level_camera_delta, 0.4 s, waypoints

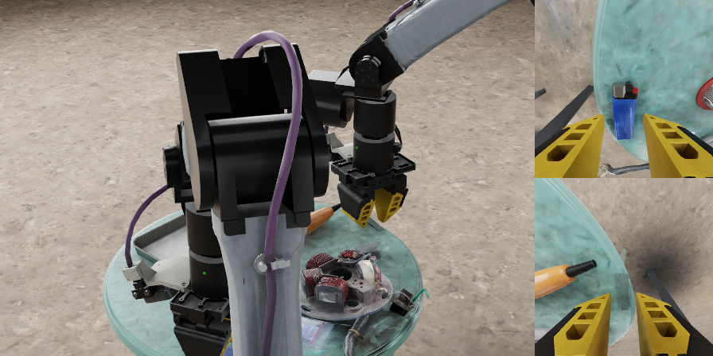R 150 630 1049, 3 100 0, 89 -2 46, 26. L -55 626 756, 1 100 -1, 39 0 92, 43. Camera 642, 0 48 88, 100 0 0

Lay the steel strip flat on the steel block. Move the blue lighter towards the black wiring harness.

R501504502502498501499 L500500501501500500499
